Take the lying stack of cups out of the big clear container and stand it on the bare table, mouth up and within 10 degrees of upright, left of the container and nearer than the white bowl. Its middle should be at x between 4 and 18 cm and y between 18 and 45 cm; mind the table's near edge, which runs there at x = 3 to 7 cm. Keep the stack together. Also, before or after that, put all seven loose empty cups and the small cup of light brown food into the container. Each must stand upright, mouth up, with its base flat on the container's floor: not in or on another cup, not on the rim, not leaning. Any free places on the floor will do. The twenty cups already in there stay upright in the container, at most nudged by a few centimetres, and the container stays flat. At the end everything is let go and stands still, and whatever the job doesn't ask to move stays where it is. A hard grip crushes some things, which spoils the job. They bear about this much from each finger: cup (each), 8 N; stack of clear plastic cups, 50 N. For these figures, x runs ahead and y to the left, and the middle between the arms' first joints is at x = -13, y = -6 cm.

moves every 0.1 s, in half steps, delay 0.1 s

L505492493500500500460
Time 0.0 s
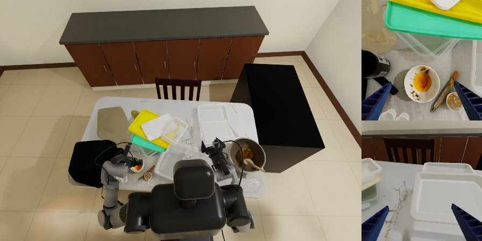C558 R553789391477524594597502523104e587782263 L423793356512583554598499480104e408772269

L511482488500500500460
L508482491500500500466e470472487
L501490499501500501485e471472486
L499502496500500503494
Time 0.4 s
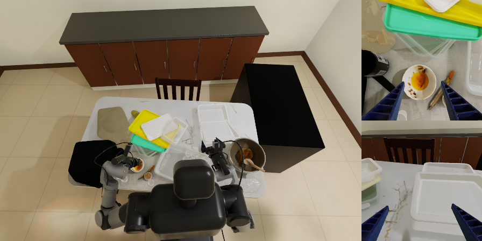C558 R553789391477524594597502523104e587782263 L425791355512583555598498481059e406770269

hold
hold
hold
L507502502499502499500e498498504
L522506504497504497500e497496511
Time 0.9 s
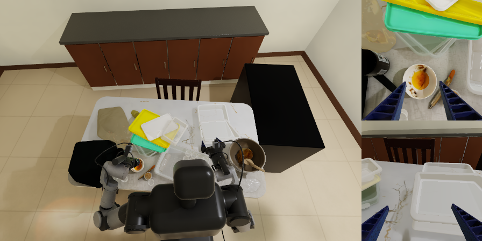C558 R553789391477524594597502523104e587782263 L425791354512583554598499481056e405768268

L544508504493506495500e492492521
L562514501489508494500e488488532
L574518496486510494500e485484537
L582526486483510493500e485480543
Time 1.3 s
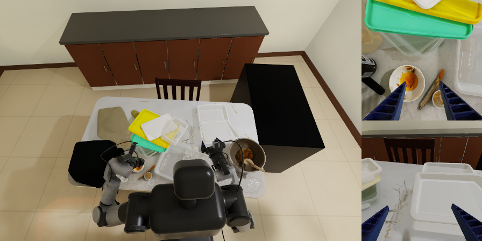C558 R553789391477524594597502523104e587782263 L435793355517586549597494477056e403766273

L582530475480508496500e483474547
L577536463476508500500e483470550
L565540453473506503500e484466552
L547544442471502507500e485464546
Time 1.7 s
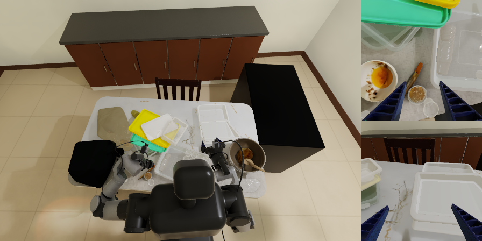C558 R553789391477524594597502523104e587782263 L451800348521592534596487475056e399761282

L529546436471498510500e485462540
L512544433474496513500e487462536
L497542433474494516500e487464530
L486536437476492516500e490464528
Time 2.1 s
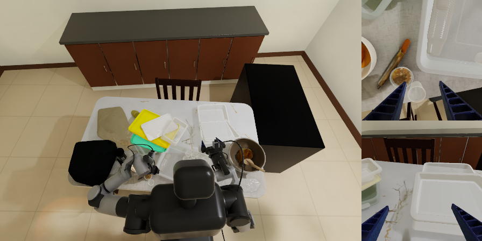C558 R553789391477524594597502523104e587782263 L455810335513598515598490481056e396754290

L479530446479490516500e490468522
L477522453484492515500e493474517
L479514465489494512500e494480511
L487508479494496508500e497488505
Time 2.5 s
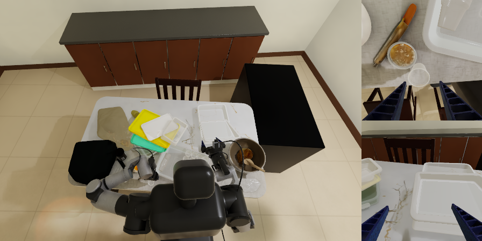C558 R553789391477524594597502523104e587782263 L452816324502600502599498489056e395748294

L495502491e499494501
hold
hold
hold
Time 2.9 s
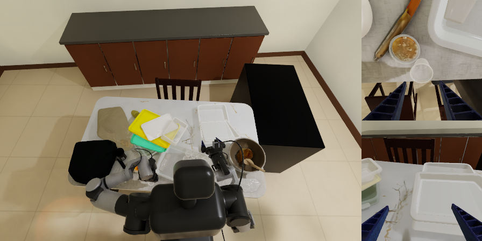C558 R553789391477524594597502523104e587782263 L451816322500600500600500490056e395747295

hold
L499512501
L497524500
L499530496e495492497
L499530496e494488500
L496528501
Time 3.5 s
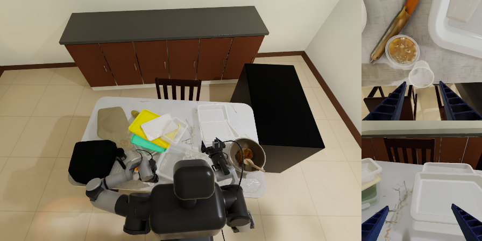C558 R553789391477524594597502523104e587782263 L450821322500600500600500490056e394747294

L499530501
L501522499
L502514496
L501512499e499494501
